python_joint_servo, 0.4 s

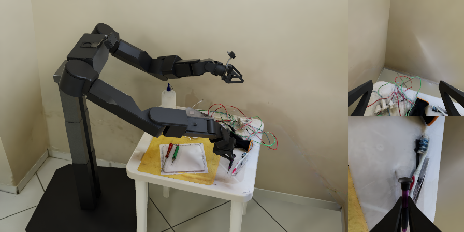R joints -65 9 75 -29 -14 36 32, 666 -134 40, 47 3 -88, 87 -19 46, 9. L joints 53 -17 -39 76 47 36 -36, 693 167 303, 94 -9 -33, 0 -97 26, 99. Camera 550 -1547 1232, -9 82 -56, 99 11 0
right.servo_j([-1.126, 0.161, 1.310, -0.513, -0.247, 0.625, 0.558])
right.gripper.move(0.009)
left.servo_j([0.926, -0.301, -0.676, 1.335, 0.819, 0.625, -0.626])
left.gripper.move(0.099)

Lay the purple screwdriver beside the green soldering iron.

right.servo_j([-1.033, 0.329, 1.244, -0.934, -0.329, 0.582, 0.761])
right.gripper.move(0.000)
